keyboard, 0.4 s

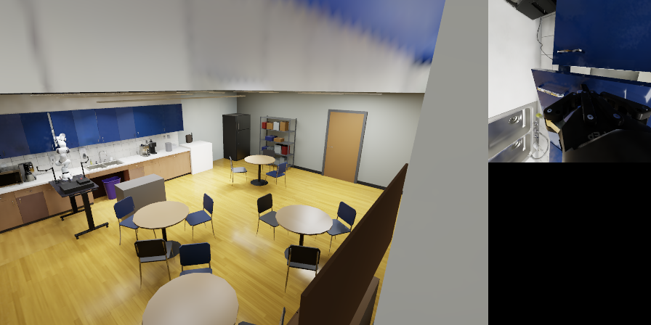R -3984 1133 5011, -73 53 43, -47 -85 26, 0. Camera 1906, 0 30 95, 100 0 0

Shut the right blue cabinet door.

> a38 r1 w21 e4
